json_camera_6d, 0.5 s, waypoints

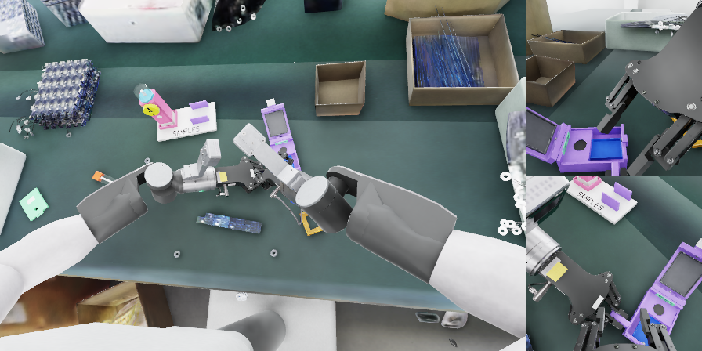R 7 -24 712, -33 -25 91, 70 -71 6, 43. L 15 -8 780, 95 -9 28, 20 91 -37, 10. Camera 737, -18 -33 -92
{"right": {"position": [0.007, -0.024, 0.712], "rotation": [-0.629, -0.657, -0.415, 0.703, -0.709, 0.058], "gripper": 0.043}, "left": {"position": [0.015, -0.008, 0.780], "rotation": [0.223, -0.405, -0.887, 0.196, 0.910, -0.366], "gripper": 0.010}}

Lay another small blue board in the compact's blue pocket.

{"right": {"position": [-0.006, 0.108, 0.694], "rotation": [-0.900, -0.312, -0.304, 0.227, -0.931, 0.285], "gripper": 0.043}, "left": {"position": [0.015, -0.008, 0.780], "rotation": [0.223, -0.406, -0.886, 0.197, 0.909, -0.367], "gripper": 0.000}}
